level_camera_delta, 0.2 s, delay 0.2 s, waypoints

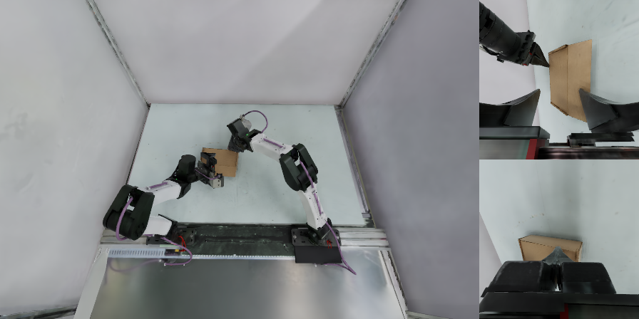R -53 917 598, -31 79 54, 90 42 -10, 0. L -130 897 495, 70 46 55, -8 81 -59, 88. Camera 985, -1 87 50, 100 1 0

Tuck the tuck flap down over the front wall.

R501505497498499500500 L501503504500499499501
